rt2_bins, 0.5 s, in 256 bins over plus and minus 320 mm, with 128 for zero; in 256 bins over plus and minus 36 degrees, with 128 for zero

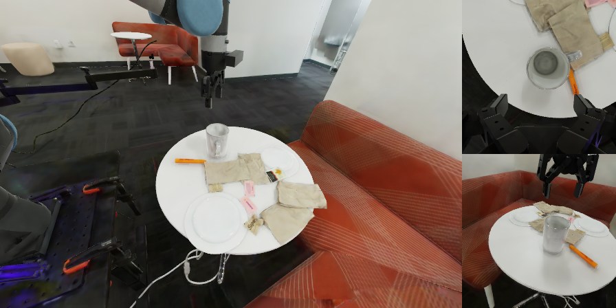R 567 179 227, 0 0 -100, -67 -74 0, 85. Camera 375 -339 484, 35 65 -68, 91 -41 8

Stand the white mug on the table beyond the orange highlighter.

1 128 128 128 128 128 128 0
